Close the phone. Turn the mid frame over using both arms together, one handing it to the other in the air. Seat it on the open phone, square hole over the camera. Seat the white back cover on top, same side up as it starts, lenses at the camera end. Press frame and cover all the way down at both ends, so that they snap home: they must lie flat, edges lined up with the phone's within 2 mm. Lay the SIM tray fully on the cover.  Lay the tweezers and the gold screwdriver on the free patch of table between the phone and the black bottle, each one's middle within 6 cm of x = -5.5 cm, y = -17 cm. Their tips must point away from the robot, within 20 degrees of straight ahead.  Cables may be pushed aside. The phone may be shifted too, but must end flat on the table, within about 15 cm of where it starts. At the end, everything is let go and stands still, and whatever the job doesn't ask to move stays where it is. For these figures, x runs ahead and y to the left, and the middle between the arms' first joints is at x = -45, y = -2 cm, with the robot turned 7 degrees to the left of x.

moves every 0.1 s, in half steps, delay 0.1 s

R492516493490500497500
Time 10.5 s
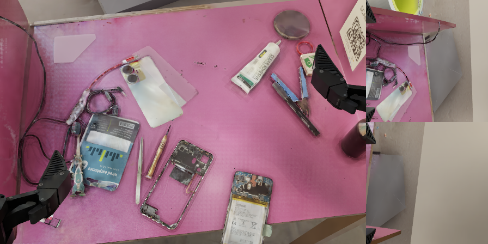C565 R561619343474525593596498527108e587651222 L448626302503558581600501496108e402630196

R481532486478500496500
R468536480471500493500
R467536478473500494500
R483524487477500493500e590466582
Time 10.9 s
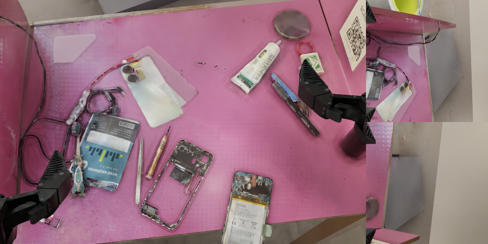C565 R556627340475539589596499527108e586651230 L448626302503558581600501496108e402630196

R491538483465502492500e594454597
R485550473455502489500e608440606
R481564461445504488500e620424607
R481580452436504485500e640400609
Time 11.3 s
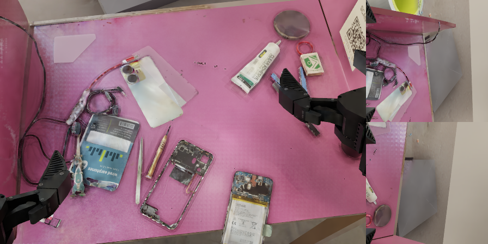C565 R549631338475550583596500528108e599643242 L448626302503558581600501496108e402630196

R486598442428508482500e657368608
R494608438427510478500e644350604
R499598441440512478500e599358588
R490568451459512483500
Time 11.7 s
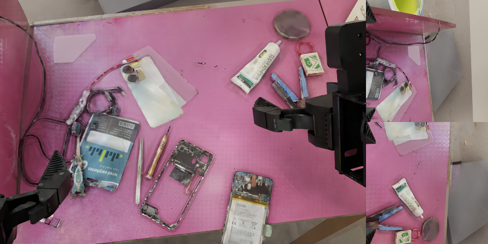C565 R544645328482579559597505524108e618627256 L448626302503558581600501496108e402630196

R488534471480506492500
R486528469481508494500
R482536455474514496500e503436545
R488530465481510494500
